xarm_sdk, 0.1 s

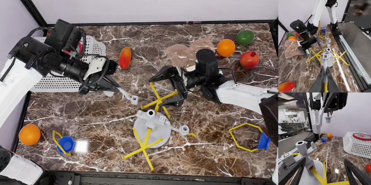R 296 -4 180, -36 93 -4, 93 35 -4, 95. L 254 114 299, -19 -82 -55, -98 20 4, 8. Camera -6 -5 850, 41 8 -91, 4 -100 -7
right.set_servo_cartesian([295.7, -4.3, 179.7, -139.4, -86.8, 70.3])
right.set_gripper_position(845)
left.set_servo_cartesian([253.7, 114.0, 299.2, 176.0, -56.9, -98.2])
left.set_gripper_position(75)

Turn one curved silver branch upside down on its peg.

right.set_servo_cartesian([290.9, -10.0, 172.8, -109.9, -84.0, 42.8])
right.set_gripper_position(848)
left.set_servo_cartesian([244.2, 110.1, 275.5, 177.5, -59.1, -104.5])
left.set_gripper_position(0)
